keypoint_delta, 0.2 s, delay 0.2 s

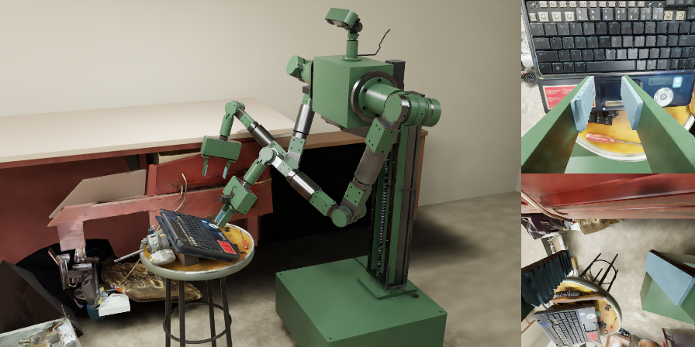R -192 781 2140, -26 96 -10, 89 28 36, 86. L -138 803 1717, -57 81 -17, -35 -5 94, 31. Camera 909, 0 34 94, 100 0 0

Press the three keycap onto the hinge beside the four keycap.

R500500500500500500500500500 L534554531511508512510510511
